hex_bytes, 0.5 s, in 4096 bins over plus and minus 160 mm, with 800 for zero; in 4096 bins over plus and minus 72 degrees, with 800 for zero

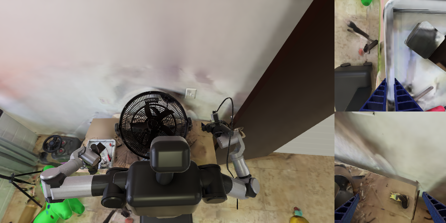R 312 1155 604, -22 60 77, 96 0 27, 101. L -476 1337 323, -17 99 -1, -3 0 100, 13. Camera 1390, 1 86 51, 100 -2 0

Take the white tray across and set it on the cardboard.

8F57BB5F67EB73882E2E691070D2E77EE803837FFF
